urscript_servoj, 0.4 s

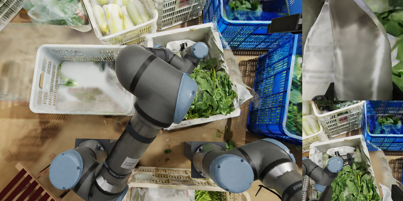R joints -72 -54 -112 -77 83 15, 382 -324 792, 47 2 -88, 2 -100 -1, 87. L joints -123 -152 -85 -19 105 45, 590 -191 183, 33 8 -94, -91 -22 -34, 80. Camera 150 -14 1129, 16 2 -99, 2 -100 -1
servoj([-1.2514, -0.9509, -1.9477, -1.3361, 1.4400, 0.2673]) # right
rq_move(1) # right
servoj([-2.1445, -2.6554, -1.4841, -0.3324, 1.8250, 0.7808]) # left
rq_move(21) # left

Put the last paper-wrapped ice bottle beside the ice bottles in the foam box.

rq_move(0) # right
servoj([-2.1433, -2.6567, -1.4837, -0.3314, 1.8250, 0.7811]) # left
rq_move(0) # left
